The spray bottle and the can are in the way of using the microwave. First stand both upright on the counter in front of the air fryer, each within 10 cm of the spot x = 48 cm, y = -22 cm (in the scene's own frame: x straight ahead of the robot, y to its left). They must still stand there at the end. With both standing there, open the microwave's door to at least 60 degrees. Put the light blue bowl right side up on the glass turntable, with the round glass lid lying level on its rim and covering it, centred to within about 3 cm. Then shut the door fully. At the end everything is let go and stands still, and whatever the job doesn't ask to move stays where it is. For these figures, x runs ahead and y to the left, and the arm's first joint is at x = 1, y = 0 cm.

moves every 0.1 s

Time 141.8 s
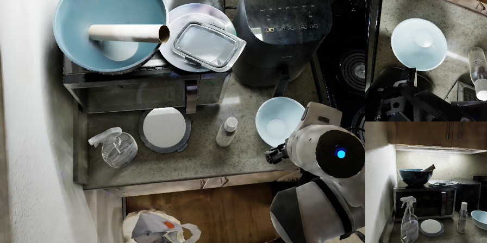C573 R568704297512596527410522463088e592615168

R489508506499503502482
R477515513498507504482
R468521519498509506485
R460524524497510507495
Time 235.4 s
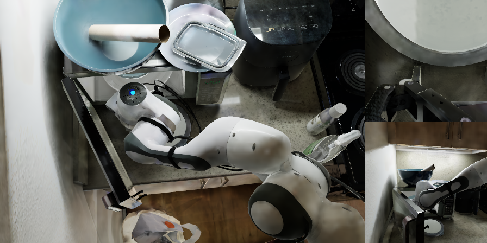C573 R458782327488599497513499401079e556673263

R521499509503504499500
R527499508503507499500
R531498508503513498500
R532497507503517497500
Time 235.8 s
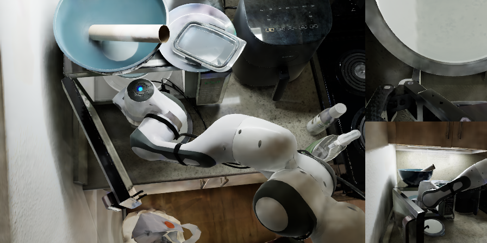C573 R463783330487599497506498400079e559672264

R535496507502520495500
R538497507502522493500
R541498505502523492500e504472491
R543498502501523490500e503471490
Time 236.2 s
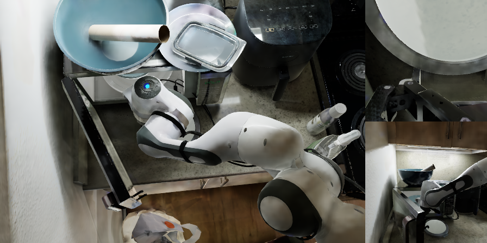C573 R470783333490599499486497401079e561670264

R546498498501524490500
R548497495500524490500
R550496491500524491500
R552496488500524492500
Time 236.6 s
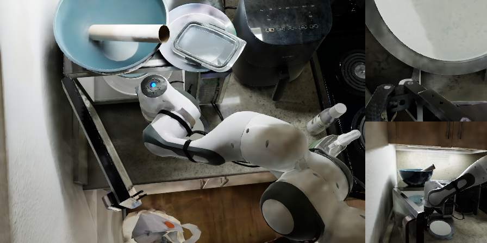C573 R479783333496600499465497406079e562665263

R552496483500523494500
R551496479501521495500
R548495475502518496500
R547495471502516497500
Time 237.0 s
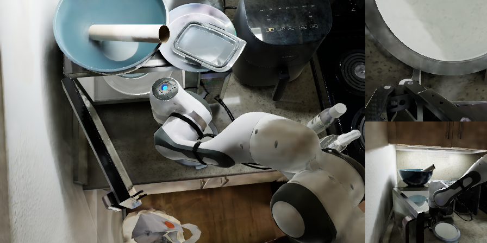C573 R489784330499600498449497414079e566659262

R546494469502515498500
R546494467502515498500
R537494473502511498500
R535494474501510498500
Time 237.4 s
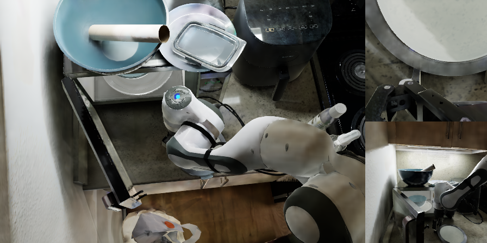C573 R497784325499600498440498420079e570653259

R532495476502509498500
R530495477502509498500
R526495480502507498500
R524495481502505498500
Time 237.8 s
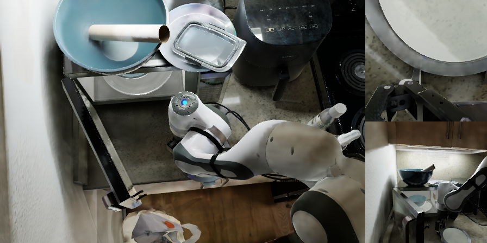C573 R502783320499600498436498423079e572648257

R522495482502504499500
R521496482502504499500
R521496483502504499500
R521496483501503498500
